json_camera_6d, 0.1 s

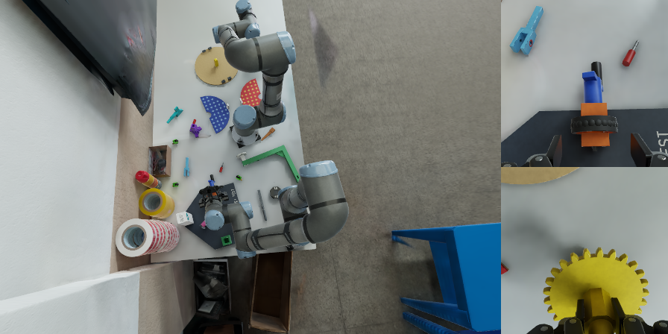R 45 -679 1563, 26 29 92, 19 -95 24, 28. L -185 140 1346, -14 -23 96, 96 -26 8, 66. Camera 1429, 0 -26 -96
{"right": {"position": [0.045, -0.679, 1.563], "rotation": [-0.946, -0.109, 0.305, 0.189, -0.951, 0.244], "gripper": 0.028}, "left": {"position": [-0.185, 0.140, 1.346], "rotation": [-0.237, -0.937, -0.256, 0.961, -0.264, 0.077], "gripper": 0.066}}

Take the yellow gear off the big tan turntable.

{"right": {"position": [0.045, -0.678, 1.567], "rotation": [-0.946, -0.110, 0.304, 0.190, -0.951, 0.245], "gripper": 0.000}, "left": {"position": [-0.185, 0.140, 1.346], "rotation": [-0.237, -0.937, -0.256, 0.961, -0.264, 0.077], "gripper": 0.066}}
